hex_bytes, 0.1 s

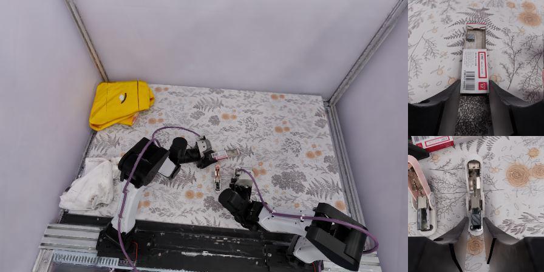R 150 943 332, 5 51 86, 100 0 -6, 22. L 60 970 481, 94 22 26, 26 1 -97, 37. Camera 987, 1 86 52, 100 -2 0

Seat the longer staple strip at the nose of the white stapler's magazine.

86A8037D6802837806C178008008008008008009F1
